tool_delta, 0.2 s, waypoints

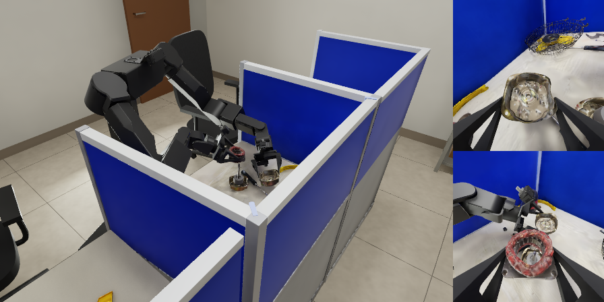R 35 741 1063, 90 43 7, 7 1 -100, 70. L 180 822 1033, 7 39 -92, -97 23 3, 83. Camera 912, 0 56 83, 100 0 0

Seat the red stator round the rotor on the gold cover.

R507512506496510501480 L500500500500500500481
